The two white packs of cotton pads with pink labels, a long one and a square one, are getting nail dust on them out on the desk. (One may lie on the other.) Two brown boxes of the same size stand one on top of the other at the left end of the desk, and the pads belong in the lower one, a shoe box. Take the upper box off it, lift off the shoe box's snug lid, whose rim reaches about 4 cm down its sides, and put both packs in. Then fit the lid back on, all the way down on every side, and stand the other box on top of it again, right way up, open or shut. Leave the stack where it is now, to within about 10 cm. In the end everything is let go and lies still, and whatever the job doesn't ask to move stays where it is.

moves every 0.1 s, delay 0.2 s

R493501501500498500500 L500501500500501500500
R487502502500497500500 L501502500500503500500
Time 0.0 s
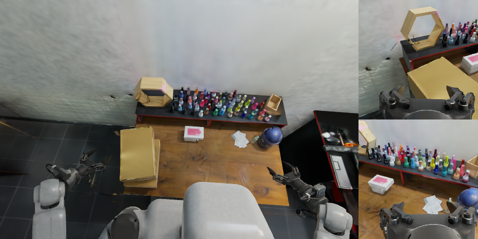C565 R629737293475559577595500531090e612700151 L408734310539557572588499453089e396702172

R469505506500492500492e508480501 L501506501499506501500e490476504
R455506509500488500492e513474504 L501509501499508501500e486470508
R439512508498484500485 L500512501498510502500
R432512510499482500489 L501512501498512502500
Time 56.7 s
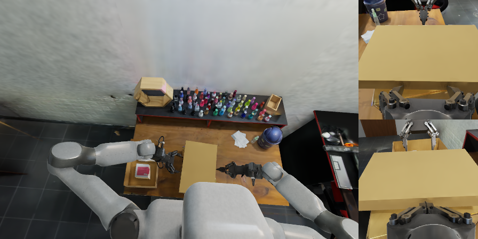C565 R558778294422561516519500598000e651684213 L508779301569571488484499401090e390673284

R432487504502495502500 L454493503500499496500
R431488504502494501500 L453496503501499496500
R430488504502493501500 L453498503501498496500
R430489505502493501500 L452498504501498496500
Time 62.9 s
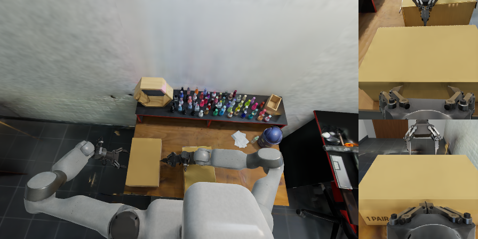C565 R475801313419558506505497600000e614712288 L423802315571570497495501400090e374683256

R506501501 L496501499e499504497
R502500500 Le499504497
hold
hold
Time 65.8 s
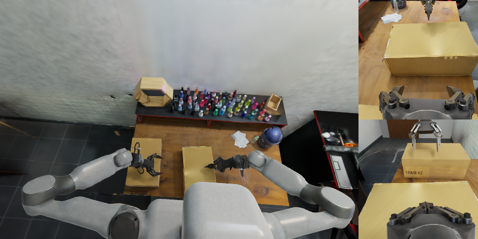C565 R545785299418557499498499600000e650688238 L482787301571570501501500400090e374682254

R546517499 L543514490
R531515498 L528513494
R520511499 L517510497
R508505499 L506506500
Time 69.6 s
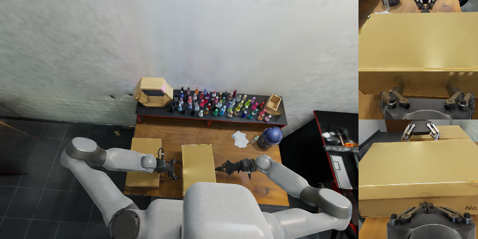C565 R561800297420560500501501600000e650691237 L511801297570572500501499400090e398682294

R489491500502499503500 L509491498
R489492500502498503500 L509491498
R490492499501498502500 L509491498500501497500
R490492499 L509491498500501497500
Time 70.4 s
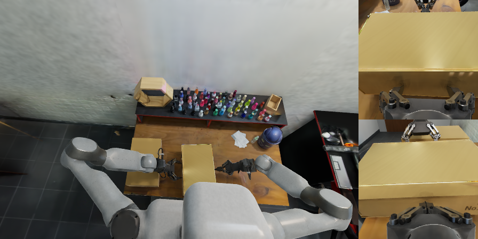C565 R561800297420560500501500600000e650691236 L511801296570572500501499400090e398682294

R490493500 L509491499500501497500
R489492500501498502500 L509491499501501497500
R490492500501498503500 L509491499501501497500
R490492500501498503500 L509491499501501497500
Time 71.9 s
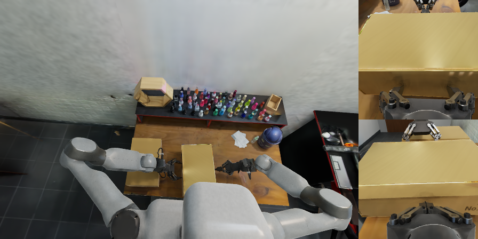C565 R561799297420560500500501600000e650690236 L511800297570572500501498400090e397681293

R469453502502499503500 L489457501
R466449501502499502500 L487452500
R462451502502499503500 L483454502501501497500
R459454503502498503500 L479458503501501497500
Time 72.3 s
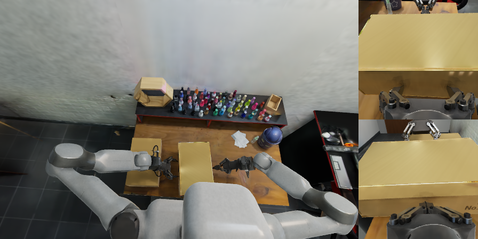C565 R554788298420560500501501600000e651688233 L504789297570572500501498400090e389675283

R453463504502498503500 L474466505501502497500e472504444
R448468506502498503500 L469473507501502498500e475513443
R442477507502498503500 L463482508
R438482508502498503500 L459487510
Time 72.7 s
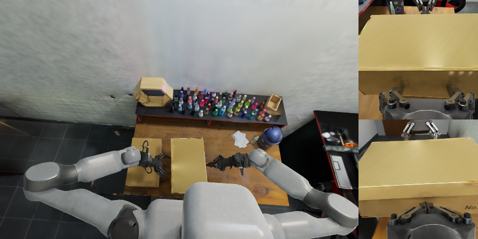C565 R542776300420560501502501600000e651687234 L492776300570571499500499400090e378673262

R435487507502498503500 L456492510500501497500
R434489507502498502500 L455494511501502497500
R433490506501497502500 L454496511500502497500
R432489506501497503500 L453496511
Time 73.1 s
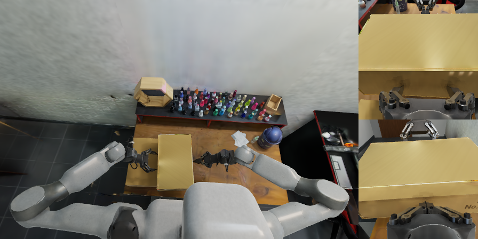C565 R522773305420560503504500600000e647690249 L472773305570572499500499400090e372682243

R432490507502498503500 L453495512501502498500
R433490507502498503500 L454495512
R435490506502498503500 L455497512
R436490506501498503500 L457499511
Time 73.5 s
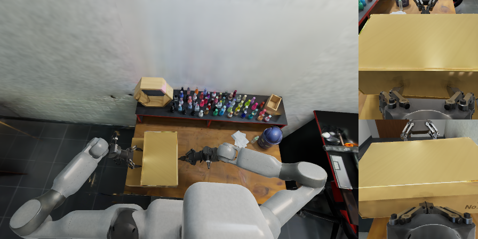C565 R500774309420560504505500600000e637694268 L450774310570571498498499400090e371689233

R444495503501497503500 L465504508500501498500
R451500502502497503500 L472507506e500488513
R462505498501498503500 L482512502
R468506496501498503500 L488514500
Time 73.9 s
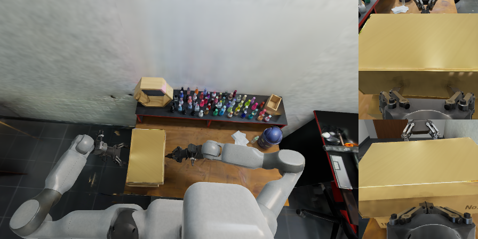C565 R483775313421561505505500600000e626698282 L433775314570571498497500400090e371689233

R476503496500498503500 L496510499
R481501495500498503500 L501508499
R487499496501498503500 L507505499
R489498495501498503500 L509503499
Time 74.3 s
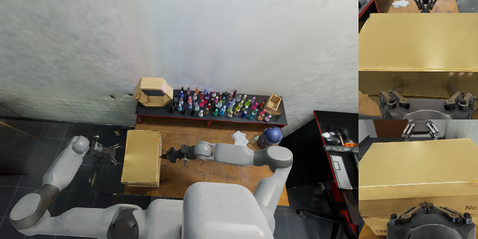C565 R475781314421561504505499600000e618703288 L424782315570572498498499400090e371685238

R493498496501499503500 L507501499500501497500
R495498497501499503500 L504500499
R500498498500499503500 L499499499
R506499499 L495499499
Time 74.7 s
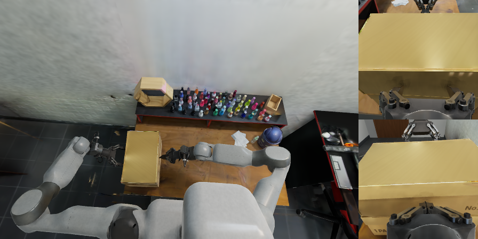C565 R474784314420560504505499600000e617705288 L423785315570571498497499400090e371684240

R510499500 L492500500
R514501502 L488501500
R509500501 L492501500
R505500502 L497501500
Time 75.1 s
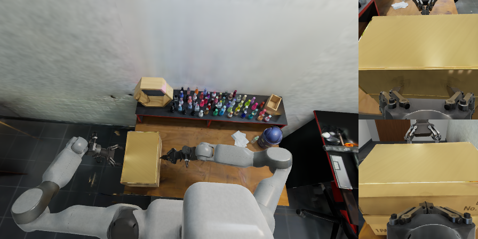C565 R475783313418558503504500600000e619705287 L422784315572569497497500400090e371684241

R502499501
R502499501
R501499501
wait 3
R504497501 L497496499
R507493501 L495492500
R514485500500500500529 L488482502
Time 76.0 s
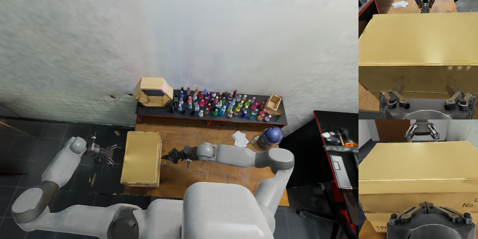C565 R477783313418558503504499600000e621704286 L420784315572570497497499400090e371684241

R520477500500500500529 L482474503
R527469502501500500540 L476466505
R531464503501501500538 L473461505
R529466504501501500540 L475463505
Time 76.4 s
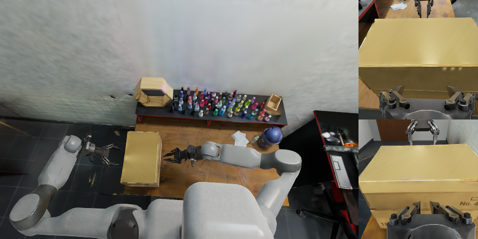C565 R483777312419558502503500600027e626700282 L415777314572570496496498400090e371686237

R526470504501501500540 L478467505
R518479503500501500530 L484478504
R511485503500501501516 L489486502
R505492502500500501506 L495494499
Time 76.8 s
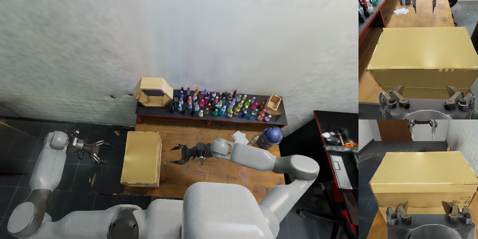C565 R493767312419558503503499600073e634693274 L407765315572569497496499400090e371688233

R501496501 L497498500
R500498501
R499498501
R499498501
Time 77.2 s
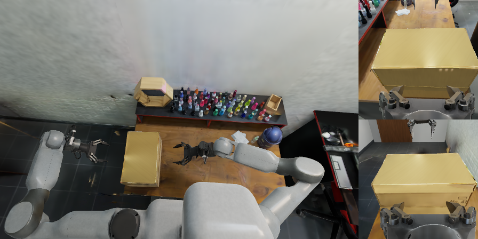C565 R496763312419558503503499600089e636691272 L404761315572570498497500400090e371685233

hold
hold
Le500503497
Le500503497
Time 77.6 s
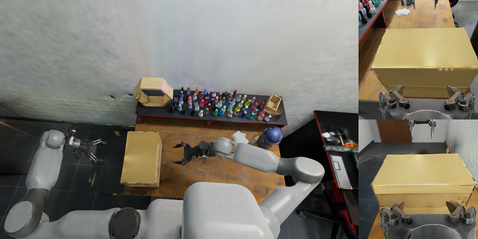C565 R496763313419558503503499600089e636691272 L404761315572570497497499400090e371685233

Le500504497
Le500504497
Le500504497
Le500504496
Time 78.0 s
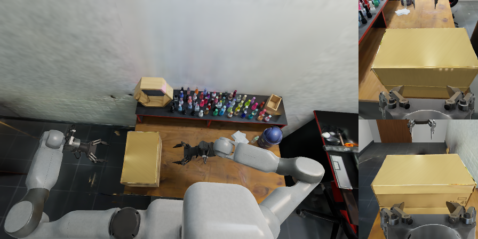C565 R496763313418558503503499600089e636691272 L404761315572570497497499400090e371685233

Le500504496
Le500504496
Le500504496
Le500504496
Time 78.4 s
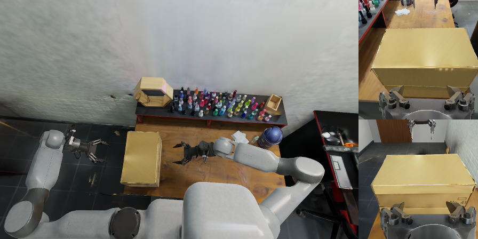C565 R496763313418558503503499600089e636691272 L404761315572570497497499400090e371685233

Le500504496
Le500504496
Le500504496
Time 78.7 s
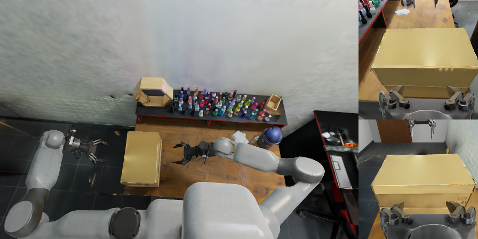C565 R495763313418558503503499600089e636691272 L404761315572570497497499400090e371685233

done
